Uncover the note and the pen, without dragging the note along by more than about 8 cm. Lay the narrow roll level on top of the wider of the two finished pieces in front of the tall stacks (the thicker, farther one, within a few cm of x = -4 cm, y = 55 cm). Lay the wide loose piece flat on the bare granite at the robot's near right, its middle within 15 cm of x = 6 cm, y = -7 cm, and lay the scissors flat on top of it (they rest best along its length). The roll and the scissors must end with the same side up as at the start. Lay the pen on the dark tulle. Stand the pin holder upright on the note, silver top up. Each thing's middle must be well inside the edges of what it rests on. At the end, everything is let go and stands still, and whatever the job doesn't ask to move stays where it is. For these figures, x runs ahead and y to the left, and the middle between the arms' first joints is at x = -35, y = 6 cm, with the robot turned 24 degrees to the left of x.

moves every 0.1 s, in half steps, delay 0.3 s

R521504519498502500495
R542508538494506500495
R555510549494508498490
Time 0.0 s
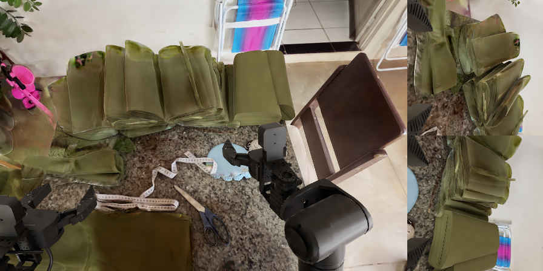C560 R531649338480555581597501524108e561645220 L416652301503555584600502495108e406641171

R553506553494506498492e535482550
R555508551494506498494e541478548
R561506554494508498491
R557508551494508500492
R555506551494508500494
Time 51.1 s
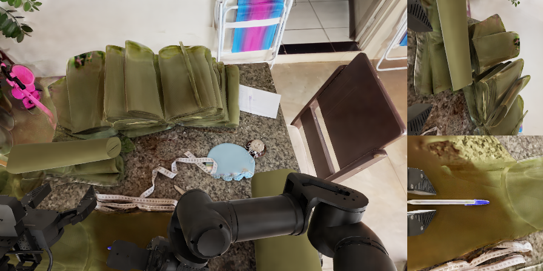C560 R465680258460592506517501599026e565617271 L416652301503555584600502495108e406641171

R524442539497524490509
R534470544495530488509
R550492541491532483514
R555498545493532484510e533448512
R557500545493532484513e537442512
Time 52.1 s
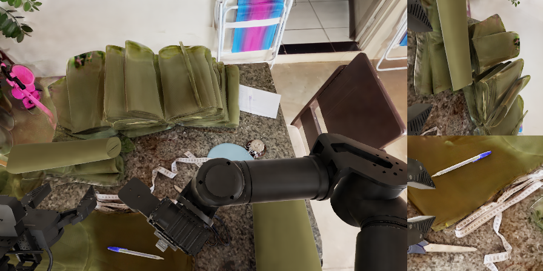C560 R483663273484599506559505580048e571597279 L416652301503555584600502495108e406641171

R538498532497520490506
R531500526496514494500
R525502521496510496500e510460503
R523502519498508496500e506456506
R521498519500506494500
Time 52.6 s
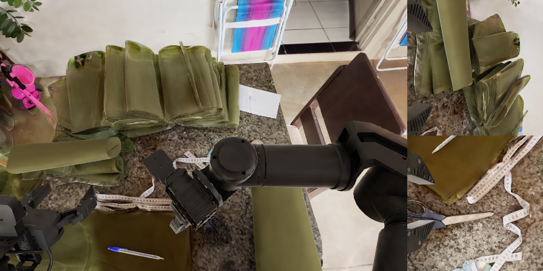C560 R495662282496600502576502565062e577588279 L416652301503555584600502495108e406641171

R515500513498506496500
R513500513500506498500
R515500513500506498500e504474502
R515500511498504496500e502470504
R513500511
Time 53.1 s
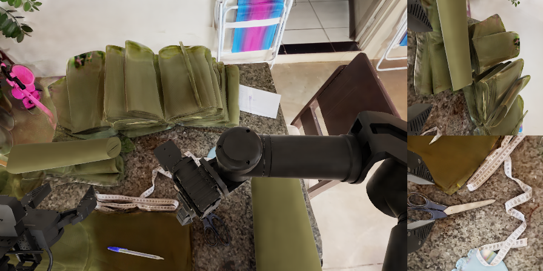C560 R499662285498600500580501560062e578582279 L416652301503555584600502495108e406641171

R504502506
hold
hold
hold
hold
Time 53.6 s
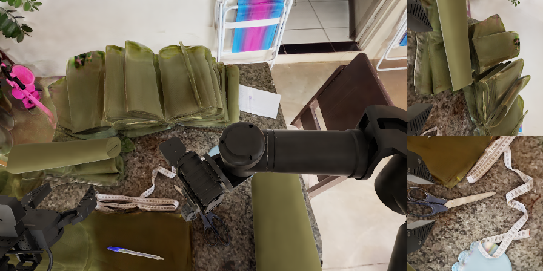C560 R502663287500600500581500558062e579579279 L416652301503555584600502495108e406641171

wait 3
R504530500500502500500
R508558500
R508546494
R506540496498504500500
R504544502
R506546496
R504526496
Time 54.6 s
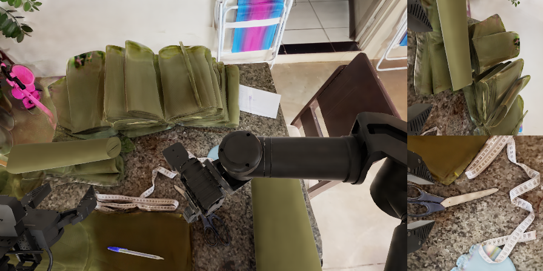C560 R502671288500600500582500558062e579583279 L416652301503555584600502495108e406641171

R500522496
R500524500
R502524496
R502520498
R500518498
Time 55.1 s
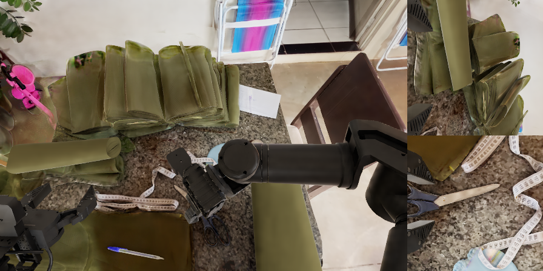C560 R503679288500600500582500557062e578586279 L416652301503555584600502495108e406641171

R500516498
R500516498
R500516498
R500512498
R500506498500500500460
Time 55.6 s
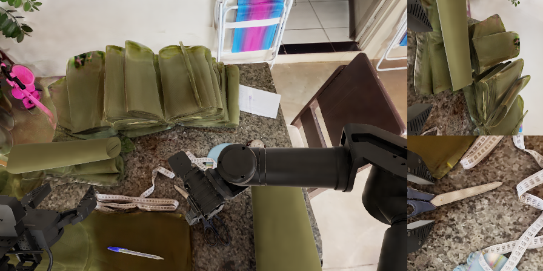C560 R503683288500600500582500557062e578589278 L416652301503555584600502495108e406641171

R500502500500500500460
R500502498500502500460
R500502498500502500460
R500502498500500500460
R500502498500500500460
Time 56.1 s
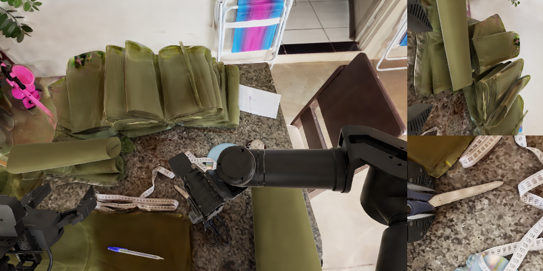C560 R503685288500600500582500557040e578589278 L416652301503555584600502495108e406641171

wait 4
R502472498
R502442498
R498406506
R497388510
R514394507504506500490
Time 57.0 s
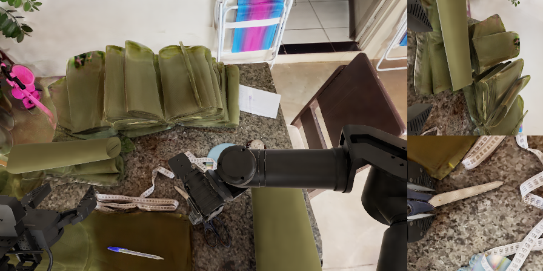C560 R503682287500600499582500557040e578588278 L416652301503555584600502495108e406641171

R532408504504512500490
R552440497502522502490
R562466494504530502490
R548484493502524500490
R549488489500522500490e544480458
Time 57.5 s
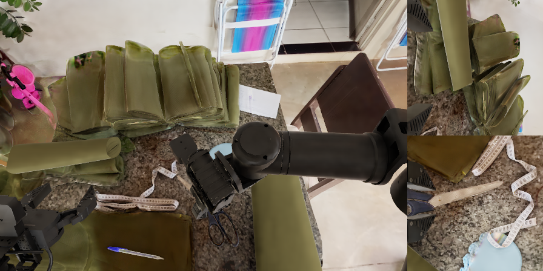C560 R508658286500600499586500551040e585577275 L416652301503555584600502495108e406641171

R561488487500528500490e555480443
R557490489500524500490
R555494485500522500490
R563494480502526500490
R557494479502526500490
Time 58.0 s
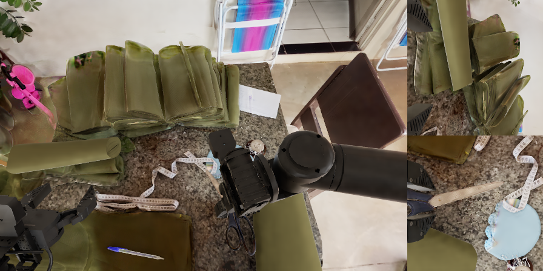C560 R522655284500600500595500530040e600574263 L416652301503555584600502495108e406641171

R555496477500522500490
R562498472500522500490
R568498470500524500490
R543498480500514500490
R543500478500514498490
